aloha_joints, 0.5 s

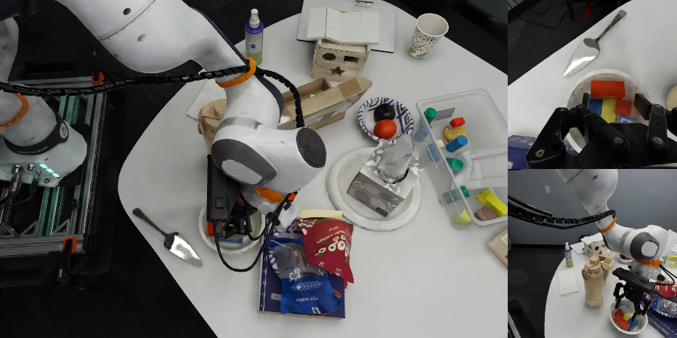R joints -4 27 -18 -120 -4 119 -18, 411 -200 88, -49 -1 -87, 2 100 -2, 72. Camera 468 -476 909, 3 43 -90, 100 -6 0
[-0.062, 0.464, -0.310, -2.086, -0.062, 2.078, -0.313, 0.82]

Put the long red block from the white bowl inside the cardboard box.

[-0.061, 0.483, -0.310, -2.062, -0.069, 2.070, -0.291, 0.83]
